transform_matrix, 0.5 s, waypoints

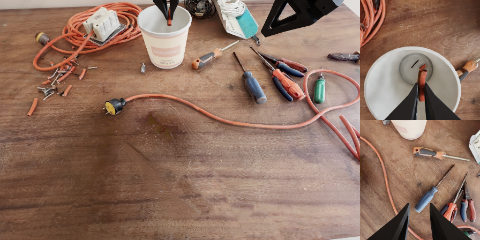R 502 -139 179, 28 32 -91, 75 -67 0, 28. L 647 50 125, 24 -2 -97, -6 -100 1, 9. Base. Camera 219 26 340, 50 -1 -87, 0 -100 0
right matrix: 0.603 0.745 0.284 0.502 0.675 -0.667 0.315 -0.139 0.424 0.002 -0.905 0.179; gripper: 0.028
left matrix: 0.968 -0.062 0.242 0.647 -0.058 -0.998 -0.024 0.050 0.243 0.009 -0.970 0.125; gripper: 0.009
base: 0.000 0.000 0.000

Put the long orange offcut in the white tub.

right matrix: 0.604 0.745 0.284 0.502 0.675 -0.667 0.315 -0.139 0.424 0.002 -0.906 0.179; gripper: 0.030
left matrix: 0.971 -0.053 0.235 0.648 -0.050 -0.999 -0.021 0.051 0.236 0.009 -0.972 0.081; gripper: 0.000
